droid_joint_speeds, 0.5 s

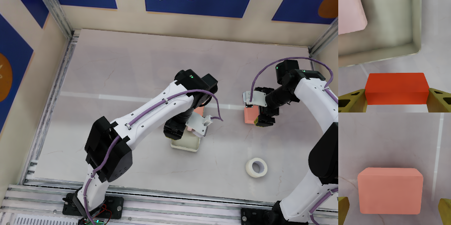R joints 0 117 90 -62 -13 -89, 390 -266 52, 1 23 -97, 100 0 1, 89. L joints -44 122 114 -89 -3 62, 278 49 118, -7 14 -99, -96 25 10, 59. Camera 40 59 802, 38 2 -92, 8 -100 1

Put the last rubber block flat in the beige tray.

[0.00, 0.00, -0.01, 0.01, 0.00, 0.00, 0.04, 0.01, 0.15, 0.11, 0.02, 0.03, -0.09, 0.41]
